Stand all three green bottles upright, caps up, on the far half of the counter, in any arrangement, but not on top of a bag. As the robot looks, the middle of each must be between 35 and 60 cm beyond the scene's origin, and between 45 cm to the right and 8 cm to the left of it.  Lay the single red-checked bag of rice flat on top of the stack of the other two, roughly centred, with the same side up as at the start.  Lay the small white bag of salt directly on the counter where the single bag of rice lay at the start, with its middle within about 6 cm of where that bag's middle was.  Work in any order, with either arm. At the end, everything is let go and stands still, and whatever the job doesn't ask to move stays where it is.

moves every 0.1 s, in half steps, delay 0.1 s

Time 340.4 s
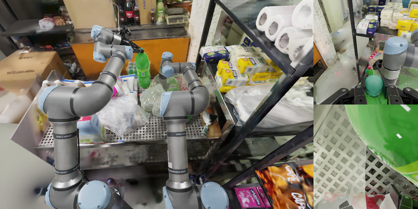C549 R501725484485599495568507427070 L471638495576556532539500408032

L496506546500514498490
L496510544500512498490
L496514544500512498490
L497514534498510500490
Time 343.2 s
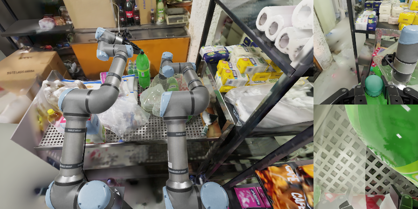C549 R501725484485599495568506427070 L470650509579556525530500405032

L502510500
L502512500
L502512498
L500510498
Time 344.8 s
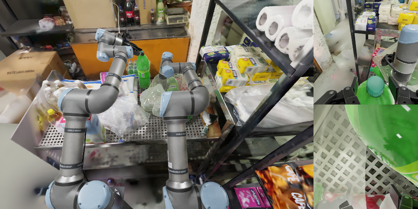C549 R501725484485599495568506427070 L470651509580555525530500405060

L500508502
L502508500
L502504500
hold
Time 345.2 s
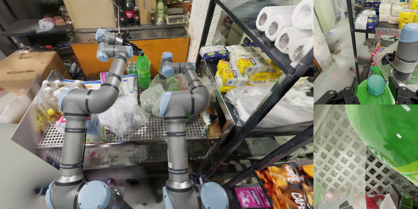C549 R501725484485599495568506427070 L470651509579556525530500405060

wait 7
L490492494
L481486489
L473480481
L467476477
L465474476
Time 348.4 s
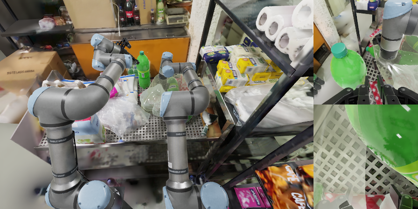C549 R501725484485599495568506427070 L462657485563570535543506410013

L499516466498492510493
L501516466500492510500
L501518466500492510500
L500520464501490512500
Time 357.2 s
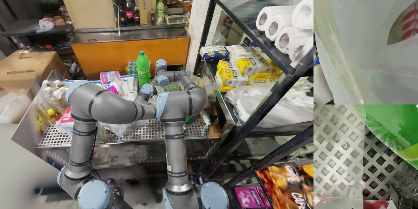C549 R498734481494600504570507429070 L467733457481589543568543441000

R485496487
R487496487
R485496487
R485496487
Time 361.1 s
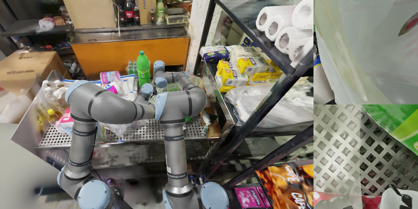C549 R494733476495600504569507428070 L466732457481589542568543441000

R481456487 L508442506
R483454489 L508438508
R484450491 L510436508
R484450491 L510436508
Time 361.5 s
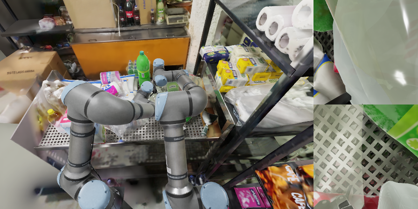C549 R494728476495600505569507428070 L466727456480589541568543441000

R484454491 L510440510
R486454493 L512440509
R488454493 L514440509
R490452492 L515438511
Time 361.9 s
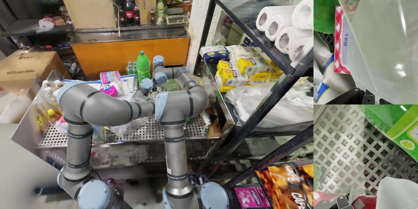C549 R494722476495600505569507428070 L466722456480589541568543441000

R492450494 L517436511
R494450494 L519436511
R494450494 L521436513
R496454494 L521440513
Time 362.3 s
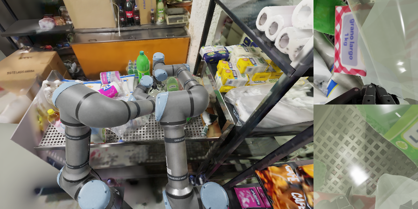C549 R494716476495600505569507428070 L466716456480589541568543441000

R498456496 L525440515
R500456496 L527440515
R502454496 L529440515
R504454498 L531438517
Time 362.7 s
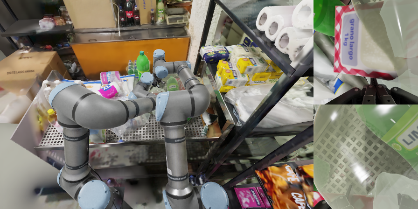C549 R495711476495600505570507428070 L467711456480589541568543441000

R506452500 L533438517
R506452500 L533438517
R504456498 L531442517
R502464498 L529450515
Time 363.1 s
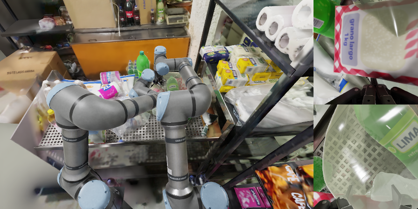C549 R497706477495600505570507428070 L468705457480589541568543441000

R500472496 L525456515
R496482494 L521466513
R492488492 L519474511
R490494492 L517478511
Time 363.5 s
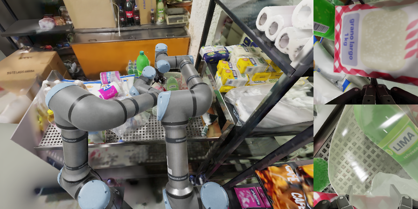C549 R498702477495600505569507428070 L470702458480589541568543441000

R490496492 L515482511
R488498493 L514482509
R488498491 L514484509
R488500491 L514484509
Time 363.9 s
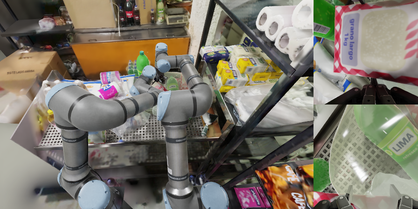C549 R498701478495600505569507428070 L470701458480589541568543441000

R488500491 L512486509
R488502491 L512486509
R488502491 L512486509
R488502491 L512486509
R488502491 L512488507
R486502491 L512488507
R486502491 L512488507
R486504491 L512488507
R485504489 L512488507
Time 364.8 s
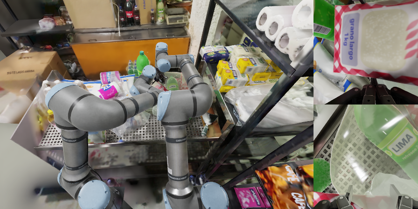C549 R499701478495600505570507428070 L470701458480589541568543441000

R485504489 L512488507
R485504489 L512488507
R486502491 L512488507
R486502491 L512486507
R498502494496502502500 L521488515504502498500
R508504498496506502500 L531488523504506498500
R518506503498510502500 L539490530504510498500
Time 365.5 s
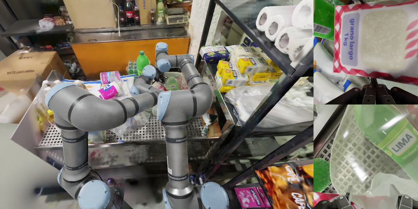C549 R499701478495600505569507428070 L470701458480589542568543441000

R528506507498512502500 L548490536504514498500
R532506509498512502500 L552490538504514498500
R534508509498514502500 L554490538504516496500
R536508510498514502500 L556490540502516496500
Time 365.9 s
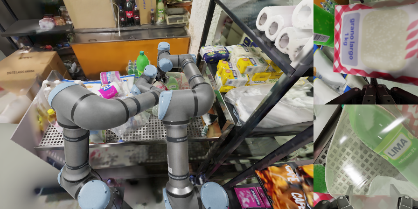C549 R503701479495600505566507425070 L474701461482589543566543438000

R526508507498510502500 L548490534502514496500
R526506507498510502500 L548490534502514498500
R526506509498510500500 L548490534504514498500
R528506509498512500500 L552490536504514498500
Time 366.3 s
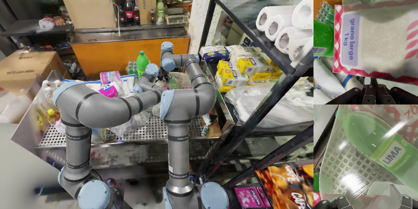C549 R508701481495600505562507422070 L478701464485589543562543434000

R532506511498514500500 L554490538504514498500
R534506511498514502500 L558490540502516496500
R536506510498514502500 L558490540502516496500
R536508510498514502500 L558490540502516496500
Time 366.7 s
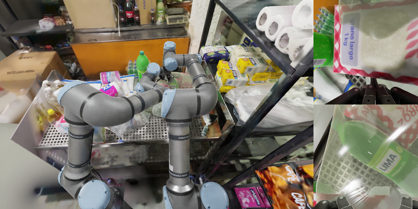C549 R513701482496600506557507418070 L482701468487589544558543431000

R526506507498510502500 L549490532502514498500
R524506507498510502500 L549490532504514498500
R524506507498510502500 L549490532504514498500
R526506509498512502500 L551492532504514498500
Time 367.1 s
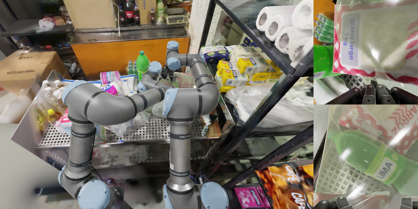C549 R518701484496600506553507415070 L486701471490589545555543428000

R530506511498514502500 L556492536502514496500
R532506511498514502500 L558492536502516496500
R535506512498514502500 L560490535502516496500
R535506512498514502500 L560490535502516498500
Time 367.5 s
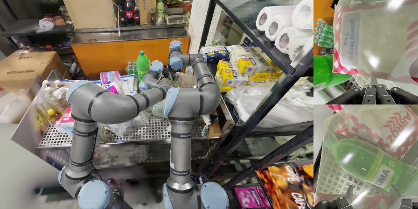C549 R523701486496600506548507412070 L490701474492589546551543425000

R524506509498510502500 L551490530502514498500
R524506509498510502500 L551490530502514498500
R524508509498510502500 L551492528502514498500
R526508509498512502500 L553492530502514498500
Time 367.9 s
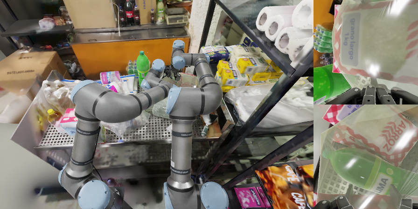C549 R528702487496600506543507410070 L494701478495589546547543423000

R530508511498512502500 L557492532502516498500
R532506511498514502500 L559492531502516498500
R532506511498514502500 L559492531502516496500
R532506511498514502500 L559492531502516496500
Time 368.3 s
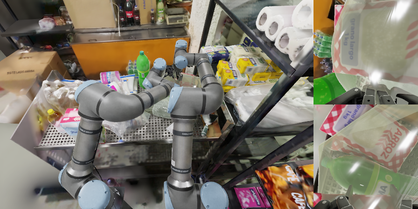C549 R532702489496600506538507408070 L499702481497589546542543420000

R524506509498512502500 L553492526502514496500
R524506509498510502500 L553492526502514498500
R524506509498510502500 L553492526502514498500
R527506511498512502500 L555490526500516498500
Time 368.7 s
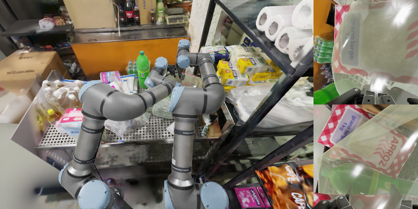C549 R537702491497600506532507406070 L503702485500589547538543418000

R528506511498512502500 L557492528500516498500
R530506511498514502500 L559492527500516498500
R531506513500514502500 L561492529502516498500
R531506513500514502500 L561492529502516498500
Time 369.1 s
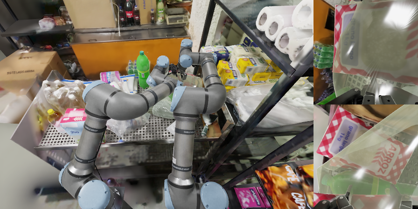C549 R542702492497600506527507404070 L508702488502589546533543416000

R525506511500512502500 L555492524502516496500
R525504511500510502500 L555492524502516496500
R525504511498510502500 L555492524500516496500
R527504511498512502500 L557492524500516498500
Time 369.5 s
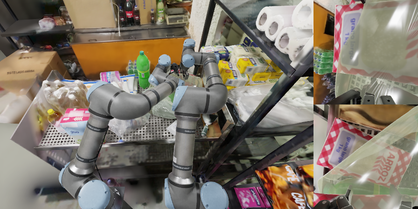C549 R547702494497600507522507403070 L512702492505589546529543414000

R527506513498512502500 L559492525500516498500
R529506513500512502500 L559492525500516498500
R529506513500512502500 L561492525502516498500
R531506513500514502500 L561492525502516498500
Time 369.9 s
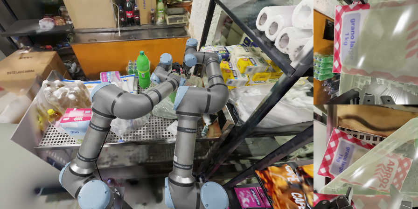C549 R551703495498600507517507402070 L517702495508589545524543413000

R525504511500512502500 L557492522502514498500
R525504511498512502500 L557492522500514496500
R525504511498512502500 L557492522500516496500
R527504513498512502500 L559492521500516496500
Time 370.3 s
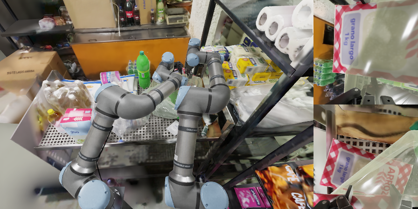C549 R556703497498600507511507401070 L521702498510589545519543412000

R527506513500512502500 L559492523500516498500
R527506513500512502500 L559494523500516498500
R527506513500512502500 L561494523502516498500
R529506513500512502500 L561494523502516498500
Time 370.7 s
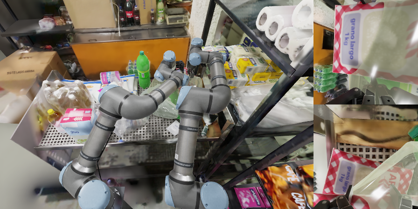C549 R561703498498600507506507400070 L526702502513589544514542411000

R525504511500512502500 L559492519502516498500
R525506513500512502500 L559494519500516498500
R525506513500512502500 L559494519500516498500
R525506513498512502500 L559494519500516498500
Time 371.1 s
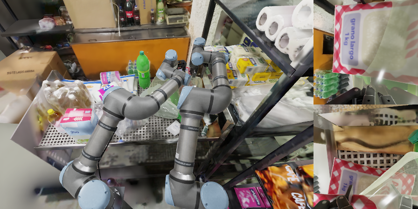C549 R565703499499600507500507400070 L531702505515589544509543410000

R525506513498512502500 L557496518500516496500
R523506511498512500500 L557496516500514496500
R519506511500510500500 L553496514500514496500
R514512509500508502500 L546500510500512498500
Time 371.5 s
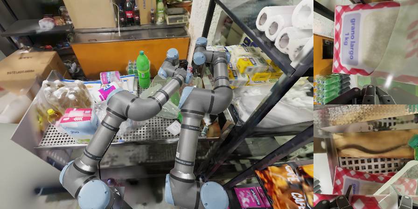C549 R569704501499600507495507400070 L535703508517589543505543410000

R508516508500506502500 L542504506500510498500
R506520508 L538508504500508498500
R502520506 L534508503502508498500
R498522506500502502500 L530510499502506498500
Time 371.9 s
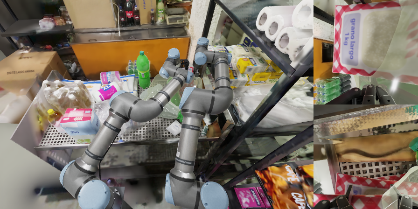C549 R572705502500600507492507401070 L538704510519589542502542409000

R494522504 L526510497502506498500
R492522504 L524510495
R490522502 L522510493
R490520500 L522510493
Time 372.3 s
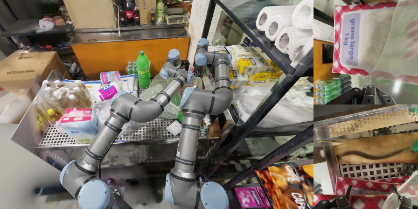C549 R573707502500600507491507401070 L539706511519589542501543410000

R488520501 L520508493
R488516501 L520506493
R488516501 L520504493
R488514501 L520504491
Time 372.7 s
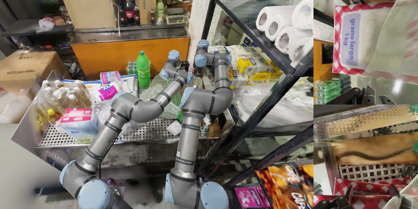C549 R573709502500600507491507401070 L539708511519589542501543410000

R488514501 L520502491
R488512501 L520502491
R486512501 L520502491
R488512503 L520500493
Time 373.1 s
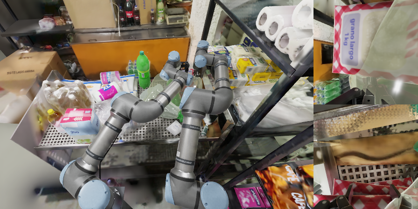C549 R573710502500600507491507401070 L540709511519589542500543410000

R488512503 L520500493
R488512503 L520500493
R488514503 L520502493
R486514503 L520502493
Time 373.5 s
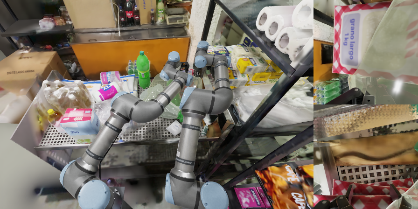C549 R573711502500600507491507401070 L540710511519589542500543410000

R486514501 L520502491
R486512501 L520502491
R486510501 L520500491
R486508501 L520498491
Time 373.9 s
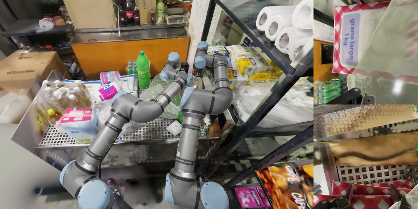C549 R573712502500600507491507401070 L540711511519588542501543410000

R486506501 L520496491
R486506501 L518494493
R486504501 L518494493
R486504501 L518494493
R486504501 L518494493
R486504501 L518494493
R486504501 L518494493
R486504501 L518494493
R486504501 L518494493
R486504501 L518494493
R486504501 L518494493
R494504500 L510492494
R502504500 L502492494
R508502500 L496490494
R512500497 L490488494
R512490493 L490476494
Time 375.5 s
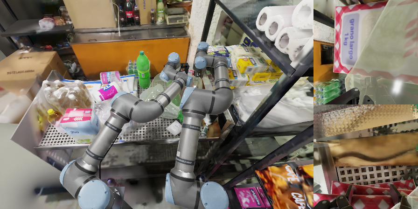C549 R574712502499600507491507401070 L540712510520589542500543410000

R512478489 L490464492
R507468486 L490456490
R505456484 L489450488
R505452482 L489450486
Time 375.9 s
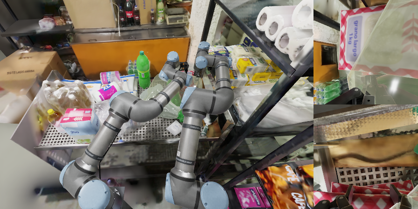C549 R575711501499600507491506401070 L539708510521588542500543410000

R505452482 L489450486
R503450482 L489450486
R503460486 L491460488
R501460484 L487460489
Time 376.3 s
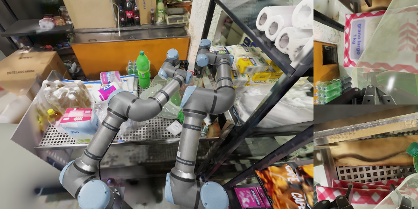C549 R575705499499600507491506401070 L538703508521588542500543410000

R499462482 L483462487
R497458478 L479460483
R495456476 L475458481
R493454476 L473458481
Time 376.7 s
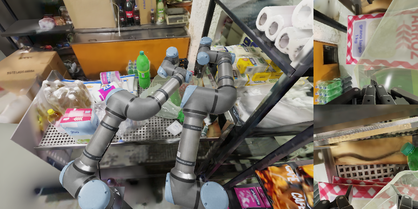C549 R575701497499600507491506401070 L536699506521588542500543410000

R493454476 L473456481
R493454476 L473456481
R493456476 L473456481
R493464480500500500518 L479466485500500500540
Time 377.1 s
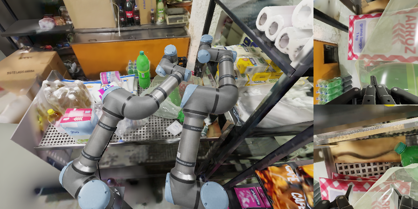C549 R574696494499600507491506401070 L533694504521588542500543410000

R495474486500500500518 L485474489500500500540
R496482490500500500518 L490484492500500500540
R498490494500500500518 L494490496500500500540
R498494496500500500505 L496492498500500500540
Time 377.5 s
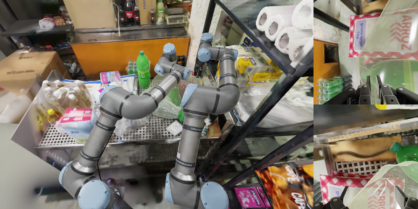C549 R573693492499600507491506401085 L532691503521588542500543410022

R500496498 L498494498500500500540
R500496500 L498496500500500500540
L498498500500500500540
L500500500500500500534
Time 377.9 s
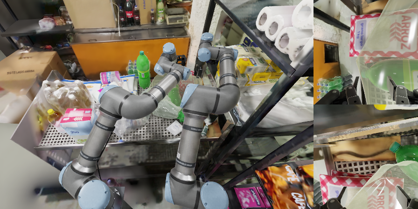C549 R573692492499600506491506401087 L531690503521588542500543410061

L500502500500500500520
L500502500500500500508
L502502500500500500507
hold
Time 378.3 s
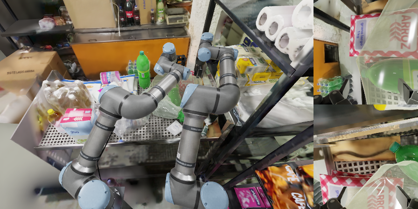C549 R573692492499600506491506401087 L531690502521588542500543410087

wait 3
L496496498500498498500
L480484493498492496500
L455464484496482494500
L423438473494468490500
L390414457491456486500
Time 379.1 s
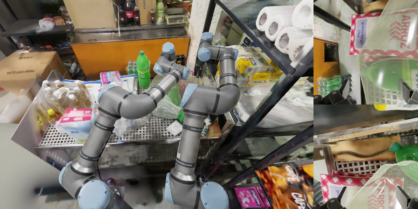C549 R573692492499600507491507401087 L529689502521588542503542409087

L357396438489442482500
L328382417487432479500
L303374395487422475500
L342402413489438480500
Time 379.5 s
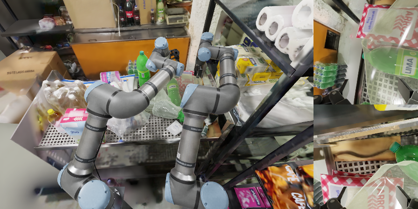C549 R573692492499600507491507401087 L514677495517589543526538411087

L327404393489432478500
L314408374489428476500
L291408345489418472500
L330430369491432478500
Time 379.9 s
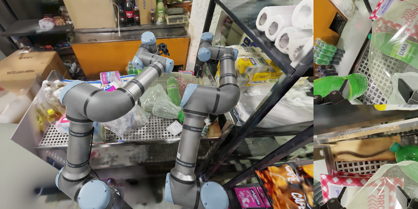C549 R573692492499600507491507401087 L493665483513589543554530421087

L321438352491428476500
L317450334491424476500
L356464366493440480500
L345472347493434478500
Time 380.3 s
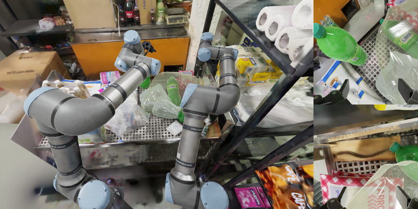C549 R573692492499600507491506401087 L471656465509590543578520441087

L343482335495432478500
L336492317495426476500
L338504311495424476500
L350512318495428478500
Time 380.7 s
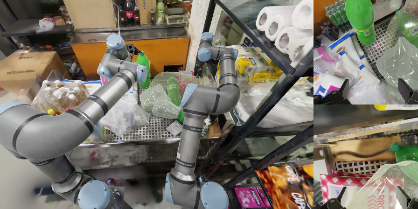C549 R573692492499600507491506401087 L452653446505590543593511465087

L371520337497438480500
L396522364497448484500
L426520399497462488500
L451514436498476492500
